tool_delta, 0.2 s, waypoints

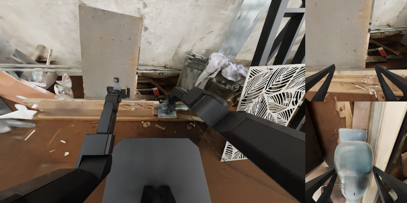R 152 699 343, -6 100 -7, 0 7 100, 86. L -233 503 398, -7 53 85, 99 13 0, 99. Base. Camera 939, 0 87 50, 100 0 0

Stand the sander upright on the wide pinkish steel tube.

R496495504501499500501 L500500500 B500500500
